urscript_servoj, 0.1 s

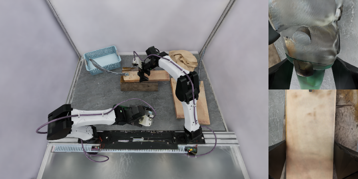R joints 26 129 115 -52 -39 -55, 421 -4 117, 0 71 -71, 100 0 0, 81. L joints -72 80 44 -23 -14 37, 147 36 71, 36 -39 -84, -87 17 -45, 67. Camera -113 13 855, 49 3 -87, 1 -100 -3
servoj([0.4464, 2.2525, 2.0033, -0.9041, -0.6762, -0.9649]) # right
rq_move(17) # right
servoj([-1.2634, 1.4022, 0.7599, -0.4015, -0.2399, 0.6406]) # left
rq_move(56) # left

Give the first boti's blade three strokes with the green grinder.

servoj([0.4472, 2.2744, 2.0098, -0.9203, -0.6513, -0.9649]) # right
rq_move(137) # right
servoj([-1.2693, 1.4058, 0.7492, -0.3598, -0.2449, 0.6400]) # left
rq_move(177) # left
